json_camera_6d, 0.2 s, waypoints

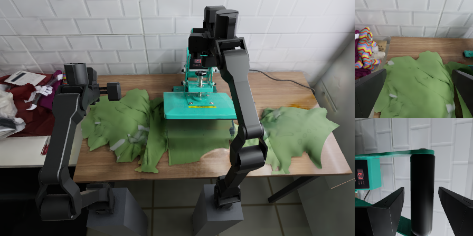R 100 -297 732, -18 -63 76, 0 -77 -64, 45. L -289 -107 789, -3 -30 95, 100 -4 2, 86. Camera 895, 0 -55 -83
{"right": {"position": [0.100, -0.297, 0.732], "rotation": [-0.983, 0.117, -0.141, 0.000, -0.772, -0.636], "gripper": 0.045}, "left": {"position": [-0.289, -0.107, 0.789], "rotation": [-0.031, -0.953, -0.302, 0.999, -0.039, 0.020], "gripper": 0.086}}

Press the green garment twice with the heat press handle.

{"right": {"position": [0.099, -0.298, 0.734], "rotation": [-0.983, 0.117, -0.141, -0.001, -0.773, -0.635], "gripper": 0.018}, "left": {"position": [-0.289, -0.107, 0.789], "rotation": [-0.032, -0.953, -0.302, 0.999, -0.040, 0.021], "gripper": 0.086}}
